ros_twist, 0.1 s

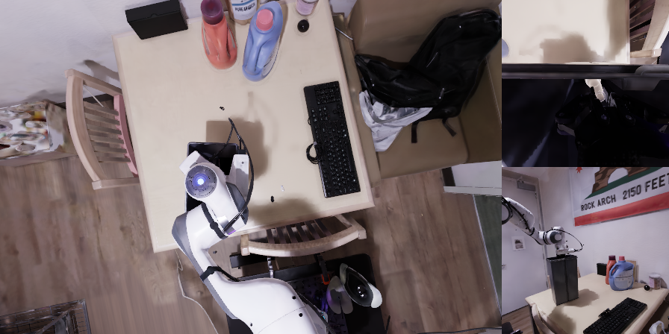R 595 191 248, 0 1 -100, -97 24 1, 27. Camera 578 86 1251, 4 -1 -100, -22 -98 0

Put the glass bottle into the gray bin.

twist: {linear: {x: 0.003, y: -0.001, z: -0.029}, angular: {x: 0.00, y: 0.00, z: 0.00}}
gripper: {position: 0.000}
